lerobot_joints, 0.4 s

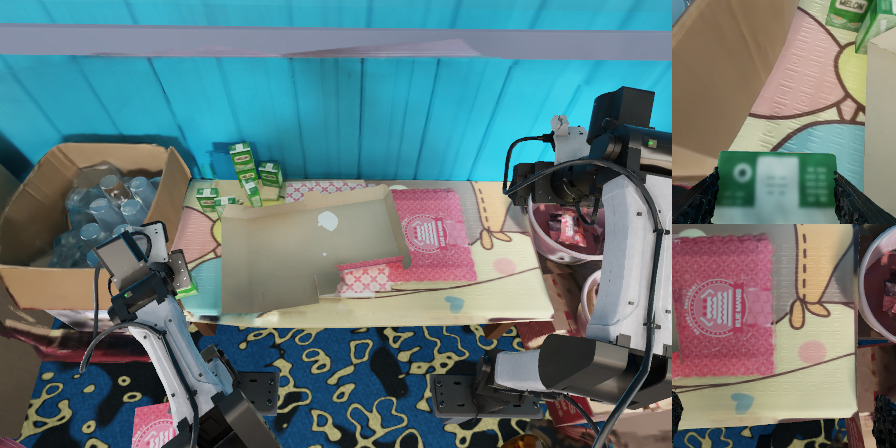R joints -14 77 99 -84 -5 -11, 277 -310 318, 47 -1 -88, -3 -100 0, 94. L joints 40 45 33 -36 15 15, 216 382 146, 66 21 -72, 31 -95 1, 49. Camera -147 49 854, 55 -1 -83, 1 -100 1
{"right_j1.pos": -14.0, "right_j2.pos": 77.5, "right_j3.pos": 99.3, "right_j4.pos": -83.9, "right_j5.pos": -5.4, "right_j6.pos": -11.4, "right_grip.pos": 100, "left_j1.pos": 39.8, "left_j2.pos": 45.4, "left_j3.pos": 33.4, "left_j4.pos": -36.2, "left_j5.pos": 14.8, "left_j6.pos": 15.3, "left_grip.pos": 52}

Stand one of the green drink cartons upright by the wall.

{"right_j1.pos": -14.0, "right_j2.pos": 77.5, "right_j3.pos": 99.3, "right_j4.pos": -83.9, "right_j5.pos": -5.4, "right_j6.pos": -11.4, "right_grip.pos": 100, "left_j1.pos": 19.3, "left_j2.pos": 49.0, "left_j3.pos": 45.3, "left_j4.pos": -41.5, "left_j5.pos": 1.8, "left_j6.pos": 1.9, "left_grip.pos": 45}
